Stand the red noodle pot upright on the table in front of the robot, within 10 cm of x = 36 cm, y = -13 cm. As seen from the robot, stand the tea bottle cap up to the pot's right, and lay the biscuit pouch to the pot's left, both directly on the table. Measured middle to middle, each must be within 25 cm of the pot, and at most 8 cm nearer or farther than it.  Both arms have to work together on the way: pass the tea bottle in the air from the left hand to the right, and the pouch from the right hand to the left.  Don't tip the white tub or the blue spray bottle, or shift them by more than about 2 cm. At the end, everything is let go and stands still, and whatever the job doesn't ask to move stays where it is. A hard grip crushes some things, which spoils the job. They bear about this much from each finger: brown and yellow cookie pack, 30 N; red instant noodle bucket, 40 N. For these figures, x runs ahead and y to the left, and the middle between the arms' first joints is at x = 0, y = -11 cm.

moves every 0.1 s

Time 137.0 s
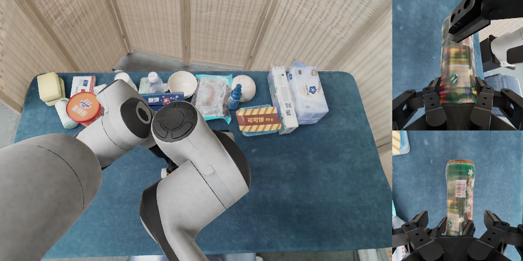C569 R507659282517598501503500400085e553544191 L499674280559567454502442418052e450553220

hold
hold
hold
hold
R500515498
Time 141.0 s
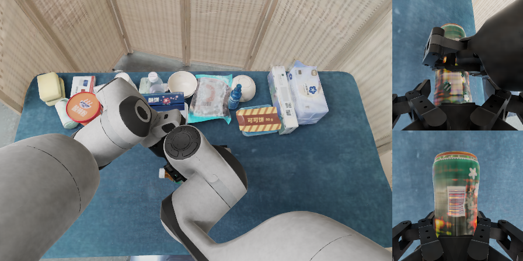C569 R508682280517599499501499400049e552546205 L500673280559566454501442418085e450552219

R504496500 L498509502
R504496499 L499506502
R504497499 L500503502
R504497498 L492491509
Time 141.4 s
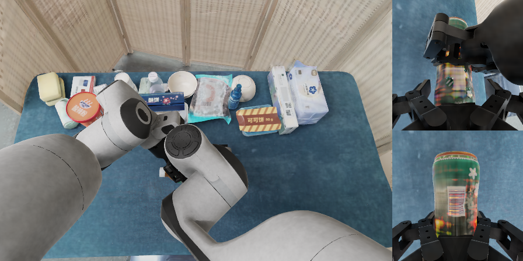C569 R509682281517599499500499400049e552546205 L499675280558567454502442418085e450553220

R503497498 L484479516
R503498497 L476469523
R502499496 L478471517
R502500496 L469472514503500500500
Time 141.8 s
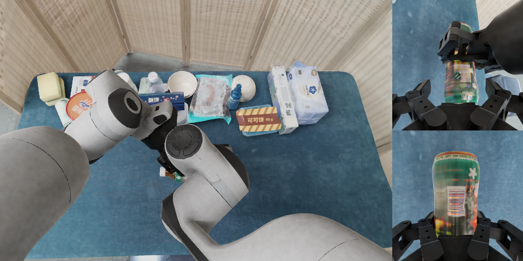C569 R509681281517599500500500400049e552546204 L495670286561566457504444418085e448552220

R501500496 L463474511505499499500
R500500498 L459474509507498498500
R505501499500499508490 L452479506512496496500
R510501500500499516490 L448485501515494494500
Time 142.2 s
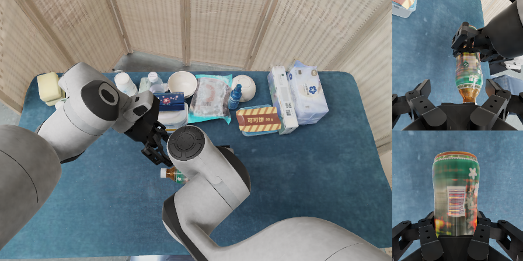C569 R509681280514599499501499400049e552546203 L484665292565568466508450414085e444551217

R511501501500500515490 L459491495513496495500
R518500502501501517490 L461493494515494494500
R518499502502501520490 L463493497517492492500
R512499502502500517490 L473493497515493493500
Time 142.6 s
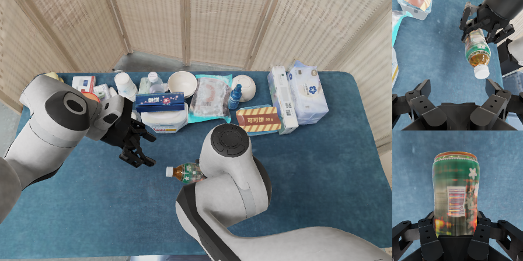C569 R514681280495600498502498400049e554545199 L471665293570569481513461409085e439548211

R515500502502500517490 L469493498516492492500
R515500502501501520490 L465493499518491491500
R510500502501501516490 L473493499515493493500
R512500503502501517490 L468493499516492492500
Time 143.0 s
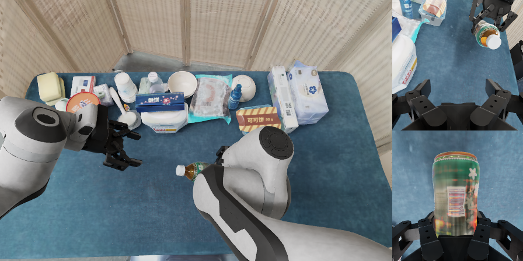C569 R519681280476597498502499400049e556544197 L461666295575566498520473406085e435547207

R511500503501501520490 L465493501517490492500
R506500501501501516490 L473493501515492493500
R510500501500501518490 L469495501515490494500
R510500501499501521490 L466496503516488493500
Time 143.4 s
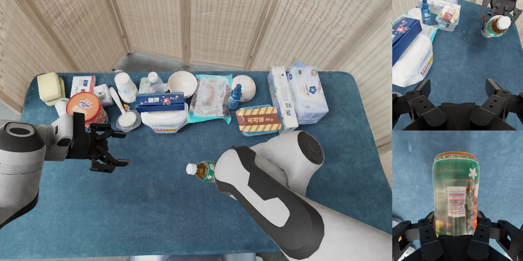C569 R523681281459591499502500400049e558544197 L451666296578561515530484406085e432546205

R506500501499501517490 L475495502513491495500
R511501503499501519490 L472499501513488495500
R513502505499501521490 L469501504513485496500
R515504505499501526490 L466506506514481496500
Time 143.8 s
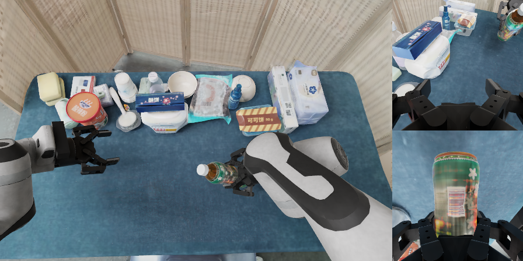C569 R526679279442581499504501400049e561544199 L441667298577555534544493410085e430546205

R519506508498501528490 L463510506512479497500
R521509510498502528490 L464515505510478497500
R522511514497502529490 L467518506507477498500
R521512516497501529490 L469521507505477499500
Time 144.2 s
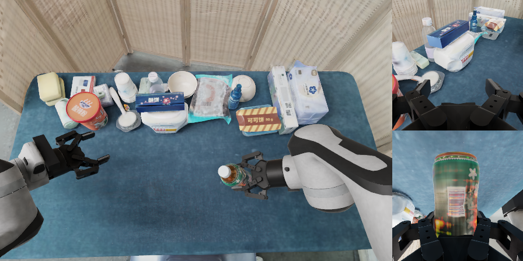C569 R532678278422562498504502400049e565546206 L429672300566548557565499424085e429547206

R520513517497501529490 L471523508504477500500
R521514517497501529490 L471523509504477500500
R521515516497501530490 L471522509504477500500
R520520514497501528490 L470522509503477500500
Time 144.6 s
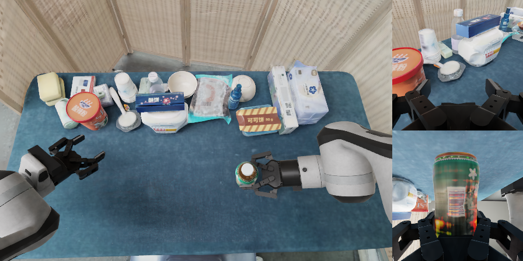C569 R537677279408539497504503400049e572552221 L420679303549546574583499445085e429548211

R520526513497501526490 L469522509503477500500
R514533512497501519490 L469522509503477501500
R508536511496501512490 L470522509503477501500
R503533509496500508490 L473526512503477501500
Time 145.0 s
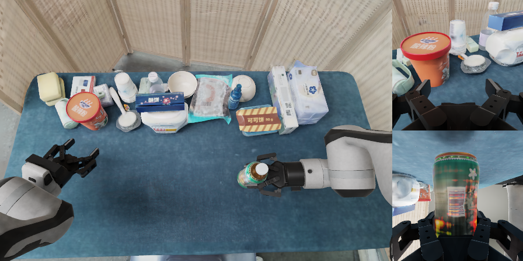C569 R542684281403524498503502400049e578561234 L410685305527545585595499470085e430551217

R499525508497500506490 L476528514503479501500
R498516507497500505490 L484522513503486501500
R498511507497501504490 L490521516503491501500
R498508506497501504490 L493518519504494502500
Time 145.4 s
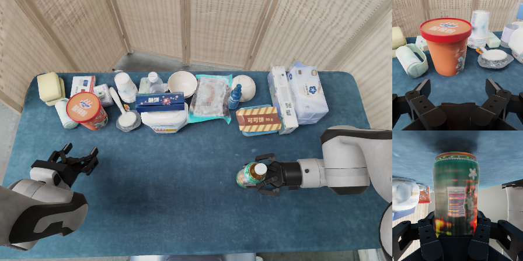C569 R542687281403523497504502400049e579564238 L406693306512545588599498488085e431555225

R498508505497501504490 L495516520504495502500
R498508504497501504490 L497515520504497502500
R498508504497501504490 L498513518504498502500
R498508503497501504490 L498510517504499502500
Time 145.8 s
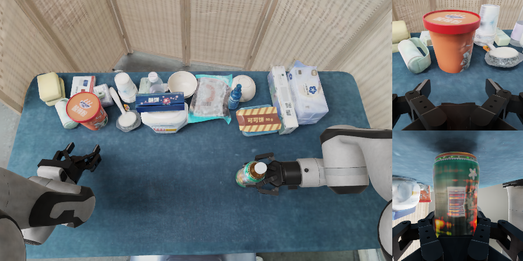C569 R541687282403522497504502400049e579565239 L405699309507545589600497493085e432559231

R499508502497501503490 L498507515504499503500
R501507501498501502490 L499506515504499503500
R502503501 L499505515504499503500
R502499501 L500504515504499502500
